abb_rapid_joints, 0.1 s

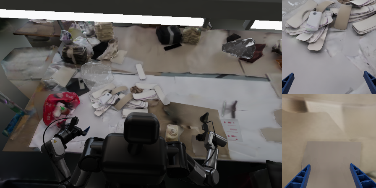R joints 11 -45 -26 -90 124 -71 63, 271 -529 64, 34 2 -94, 6 -100 0, 60. L joints 29 25 55 -124 -87 -78 -39, 248 416 259, 77 -30 -57, -37 -93 -1, 101. Camera -192 -34 1362, 56 2 -83, 6 -100 1
T_ROB_R: MoveAbsJ [10.9,-44.7,-26.1,-89.7,123.9,-70.7,63.1], vmax, fine, tool0;
T_ROB_R: g_MoveTo 59.8;
T_ROB_L: MoveAbsJ [29.4,25.1,55.1,-123.9,-86.6,-77.7,-39.0], vmax, fine, tool0;
T_ROB_L: g_MoveTo 101.0;

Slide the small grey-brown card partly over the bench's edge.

T_ROB_R: MoveAbsJ [5.9,-45.8,-22.8,-85.1,126.2,-71.4,64.8], vmax, fine, tool0;
T_ROB_R: g_MoveTo 59.7;
